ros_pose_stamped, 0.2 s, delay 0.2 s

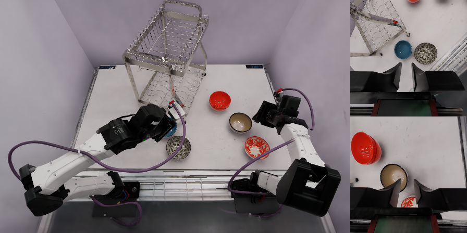R 304 -362 108, 69 2 -72, -23 -94 -24, 36. L 203 84 230, 59 -46 -66, -75 -61 -25, 30. Camera -123 24 856, 51 2 -86, 0 -100 -3
right_pose: {position: {x: 0.3037, y: -0.3622, z: 0.1076}, orientation: {x: -0.915, y: 0.153, z: -0.366, w: 0.070}}
right_gripper: {position: 0.0363}
left_pose: {position: {x: 0.2032, y: 0.0844, z: 0.2297}, orientation: {x: 0.800, y: -0.437, z: 0.406, w: 0.066}}
left_gripper: {position: 0.0300}

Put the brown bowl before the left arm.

right_pose: {position: {x: 0.3089, y: -0.3572, z: 0.1040}, orientation: {x: -0.911, y: 0.132, z: -0.380, w: 0.091}}
right_gripper: {position: 0.0359}
left_pose: {position: {x: 0.2022, y: 0.0861, z: 0.2352}, orientation: {x: 0.802, y: -0.425, z: 0.411, w: 0.082}}
left_gripper: {position: 0.0302}
